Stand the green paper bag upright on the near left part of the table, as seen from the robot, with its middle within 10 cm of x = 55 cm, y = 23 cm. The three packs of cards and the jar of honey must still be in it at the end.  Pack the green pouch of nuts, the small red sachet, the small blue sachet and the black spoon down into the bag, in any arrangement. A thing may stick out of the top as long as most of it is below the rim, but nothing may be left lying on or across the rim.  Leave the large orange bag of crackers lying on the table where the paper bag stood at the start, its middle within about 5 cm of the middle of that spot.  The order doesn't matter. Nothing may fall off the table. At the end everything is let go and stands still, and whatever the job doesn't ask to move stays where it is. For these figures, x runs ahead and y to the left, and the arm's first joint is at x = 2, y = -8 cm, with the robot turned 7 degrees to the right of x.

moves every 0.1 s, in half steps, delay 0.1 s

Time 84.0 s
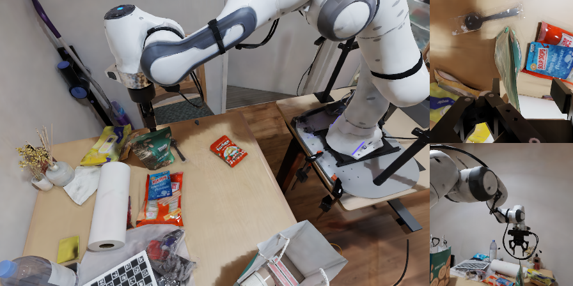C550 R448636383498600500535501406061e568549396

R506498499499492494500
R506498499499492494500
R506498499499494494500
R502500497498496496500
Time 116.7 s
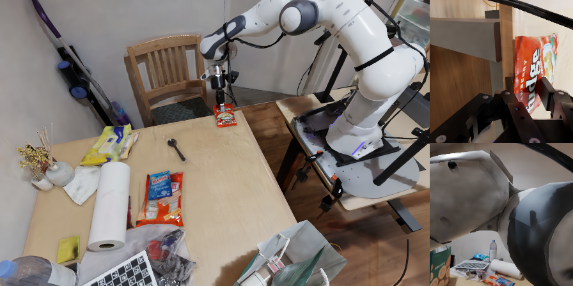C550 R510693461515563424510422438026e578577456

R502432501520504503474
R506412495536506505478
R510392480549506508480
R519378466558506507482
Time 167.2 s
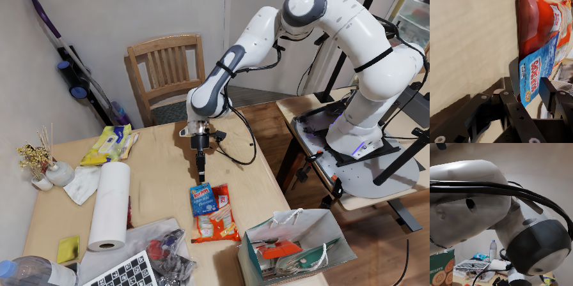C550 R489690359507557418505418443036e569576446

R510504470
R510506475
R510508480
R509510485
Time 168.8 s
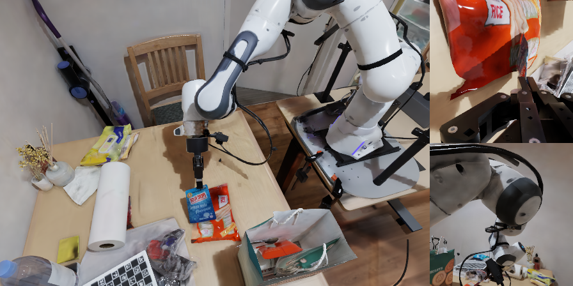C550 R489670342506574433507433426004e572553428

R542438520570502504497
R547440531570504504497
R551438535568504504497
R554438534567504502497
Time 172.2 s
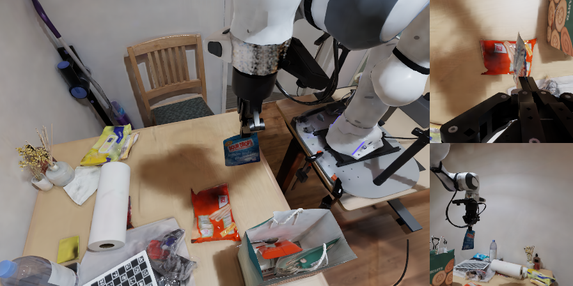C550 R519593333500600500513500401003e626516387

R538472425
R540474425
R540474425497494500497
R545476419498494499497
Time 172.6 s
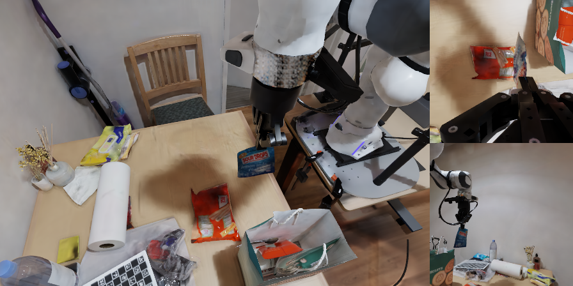C550 R526590323500600501514501401003e627516386

R538478431
R540480429497494500497
R540484425497492500497
R547486417496492499497
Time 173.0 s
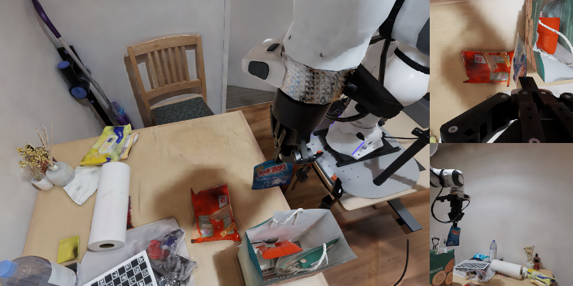C550 R535588312500600502516502401003e629516385

R538488428496492499497
R539494427496492499497
R540500425496492499497
R546506414494492498497
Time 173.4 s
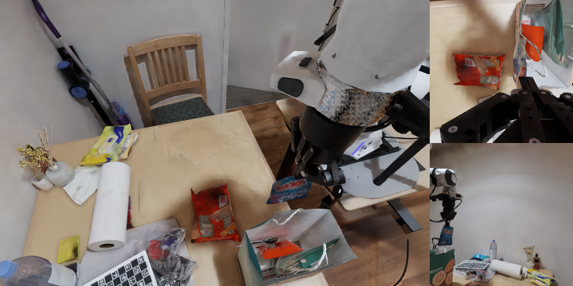C550 R542589304499600503519503402003e630516384

R534504427494492498497
R522528439496494499497
R509552449498496499497
R504574452498496499497
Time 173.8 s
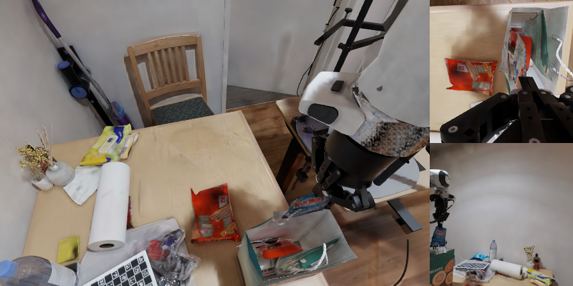C550 R549592297499600505521506402003e628517383

R500566457
R498576463496496499497
R493582469496496502497
R492592474498496503497
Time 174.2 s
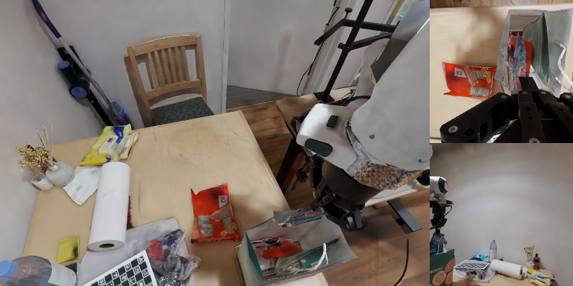C550 R549603295500600508522508403003e622517383

R495578474
R497580475498498503497
R495584474
R497590475498498503497
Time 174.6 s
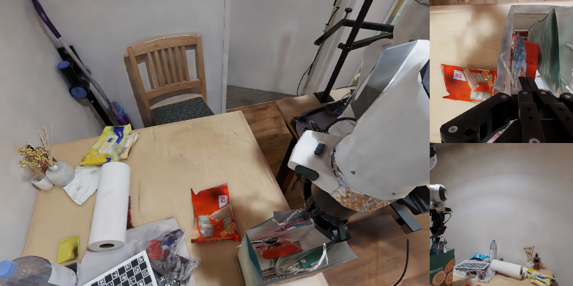C550 R549613296499599511522511403003e617518383

R498578473
R498572473497498500497
R498562473
R495556474
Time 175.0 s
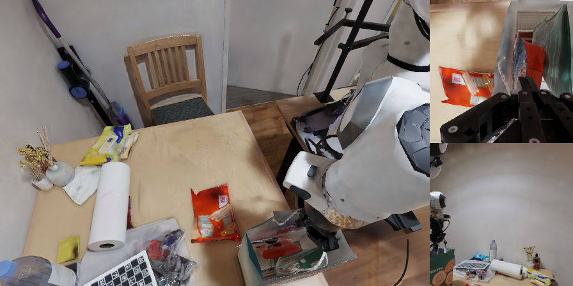C550 R549624296498599515522515403003e611520382

R497550475494498501497
R496542476494498501497
R497536475494498501497
R498532476494496501497
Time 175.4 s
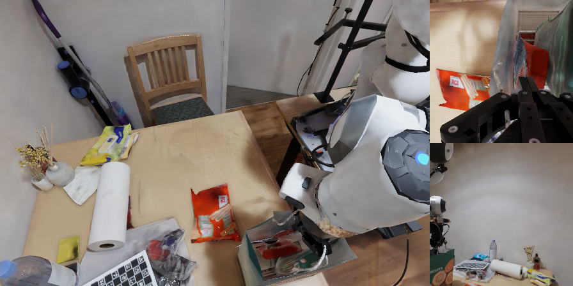C550 R549631296498599516521516404003e607522382

R498530476493496499497
R498528476492498501497
R498528476492498501497
R497524478493498502497
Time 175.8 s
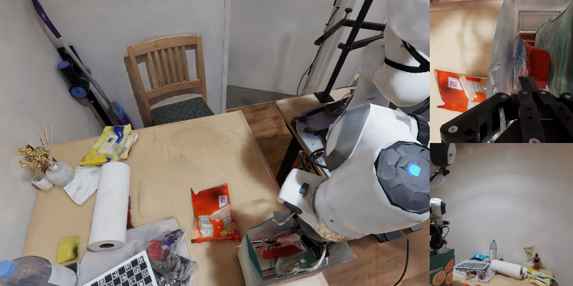C550 R549634296498599517522517404003e604523381

R500518477494498501497
R500514477493498499497
R498510476492498501497
R497508478492498501497
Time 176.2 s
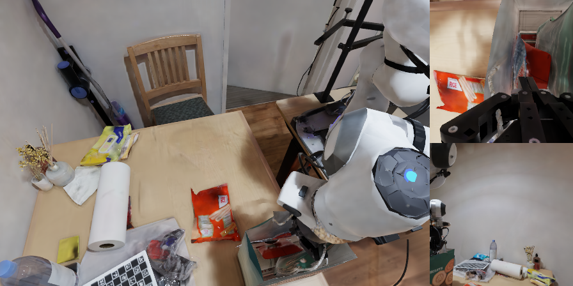C550 R549635296498598517522517404003e603523381

R498508476492498501497
R501508483493498499497
R501506488
R502504494
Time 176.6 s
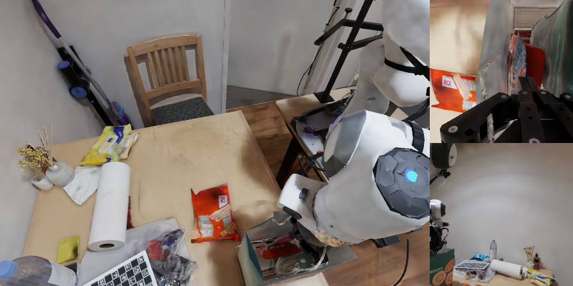C550 R548636293497599514522515404003e603523381

hold
hold
hold
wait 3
R503498500501498498521
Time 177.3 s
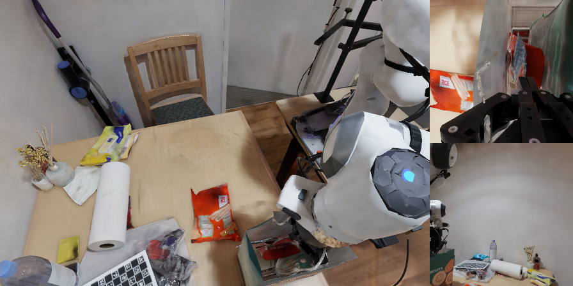C550 R548637293497599514522514403003e603523380

R503498500500498500521
R500450500500500500519
R499400502500500500509
R492354504502500501536
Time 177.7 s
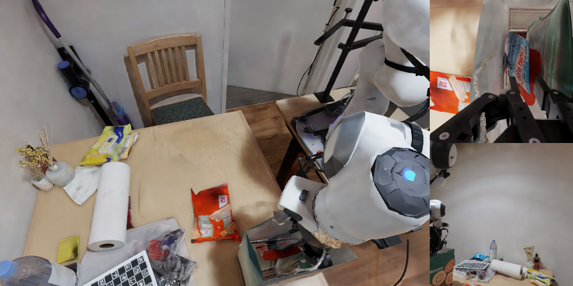C550 R549635292498599512523512403025e604523381

R491324511503500502536
R487316510499500502536
R485320506491500498526
R479328504486500495517
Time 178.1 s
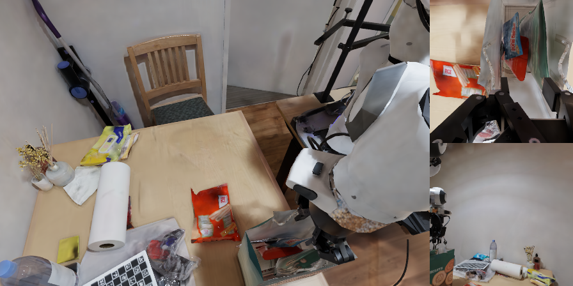C550 R547609289497600507522507403053e614519382

R472334504485500493508
R478384508492500494500
R487434513498500493500
R497474518503500492500
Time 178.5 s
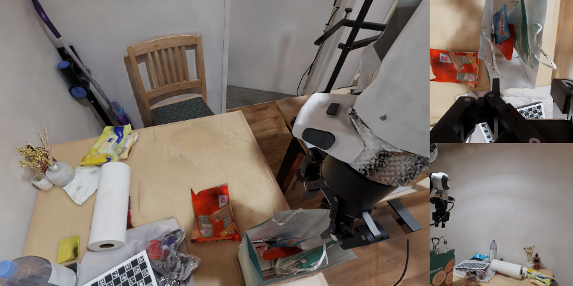C550 R544590287498600498523499403061e618518383

R500494520505500494500
R500498520506500495500
R500496520506502495500
R498496516505502496500
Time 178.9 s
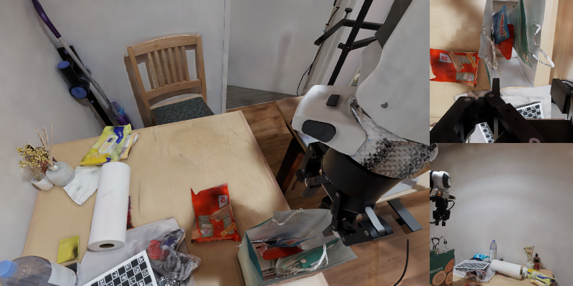C550 R544589288499600499523499403061e618518383

R497496508
R498496503
hold
hold
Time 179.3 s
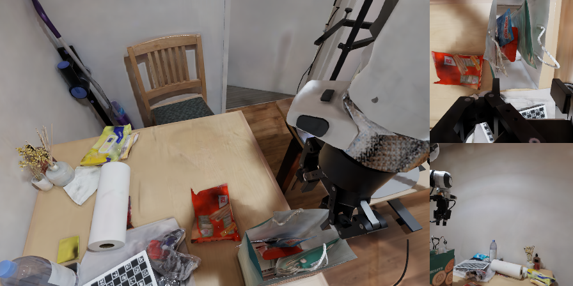C550 R544588290501600500522500403061e618518383

hold
hold
hold
hold
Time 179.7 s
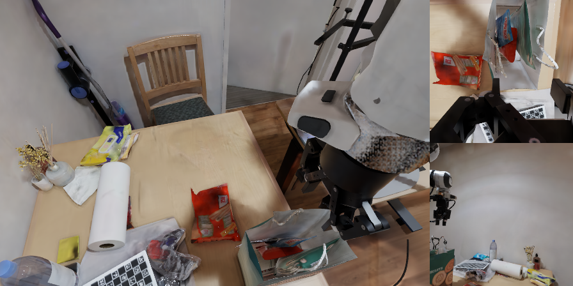C550 R544588289501600500523500403061e618518383

hold
hold
hold
hold
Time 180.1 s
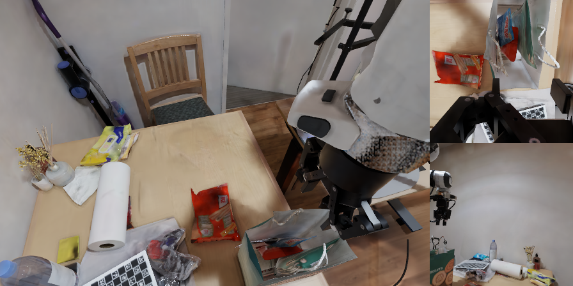C550 R544588290500600500523500403061e618518383

hold
hold
hold
hold
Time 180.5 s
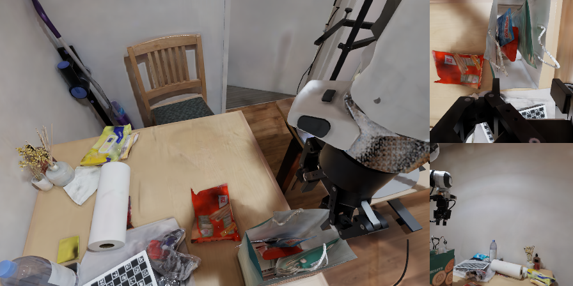C550 R544588290500600500523500403061e618518383

hold
hold
hold
hold
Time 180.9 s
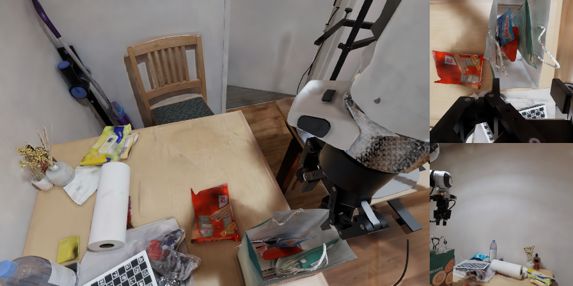C550 R544588290500600500523500403061e618518383

hold
hold
hold
hold
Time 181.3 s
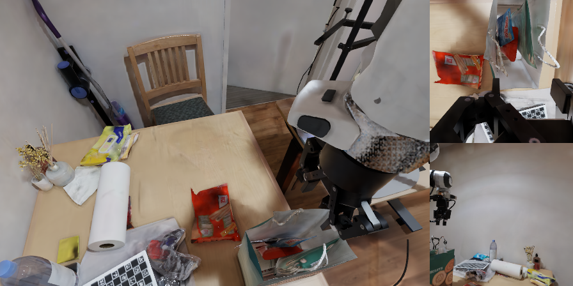C550 R544588289500600500523500403061e618518383

done
